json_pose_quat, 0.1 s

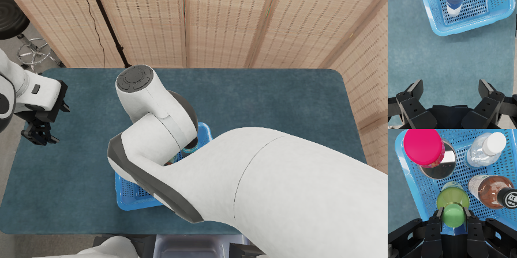R 366 134 198, -2 -1 -100, -100 -1 2, 28. L 348 396 301, 0 0 -100, -100 -1 0, 85. Camera 148 7 853, 38 4 -92, 11 -99 0
{"right": {"position": [0.366, 0.134, 0.198], "rotation": [0.011, 0.709, -0.705, -0.002], "gripper": 0.028}, "left": {"position": [0.348, 0.396, 0.301], "rotation": [0.001, 0.709, -0.705, 0.000], "gripper": 0.085}}

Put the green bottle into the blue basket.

{"right": {"position": [0.363, 0.133, 0.191], "rotation": [0.003, 0.707, -0.707, 0.000], "gripper": 0.005}, "left": {"rotation": [0.001, 0.710, -0.704, 0.000]}}
